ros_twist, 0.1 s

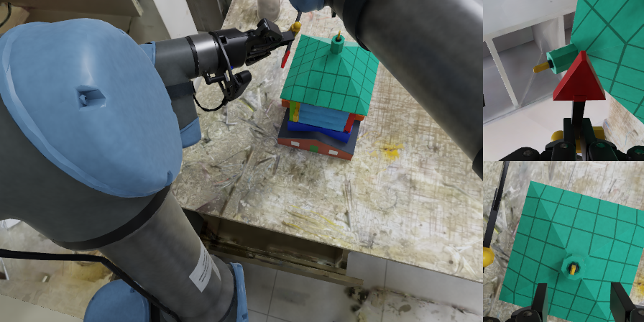R 608 -17 432, 20 9 -98, 19 -98 -5, 46. L 585 95 370, 60 -73 -32, 5 43 -90, 7. Camera 91 7 885, 36 21 -91, 23 -96 -13

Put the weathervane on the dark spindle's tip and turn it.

right_twist: {linear: {x: 0.008, y: 0.002, z: 0.015}, angular: {x: -0.04, y: 0.11, z: -0.14}}
right_gripper: {position: 0.046}
left_twist: {linear: {x: 0.002, y: -0.046, z: 0.036}, angular: {x: -0.23, y: 0.00, z: 0.01}}
left_gripper: {position: 0.000}
